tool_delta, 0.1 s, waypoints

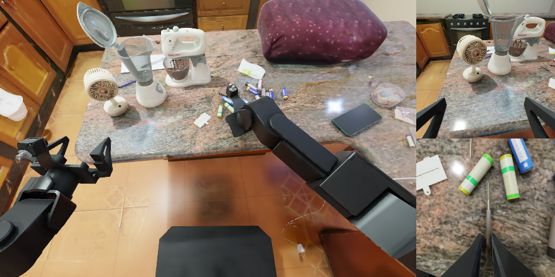R 85 507 335, -20 91 36, 88 0 47, 13. L -289 376 207, 3 21 98, 100 -1 -3, 99. Base. Camera 521, -1 87 49, 100 1 0

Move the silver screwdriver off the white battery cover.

R500500500499499501502 L500500500501501501500 B500500500
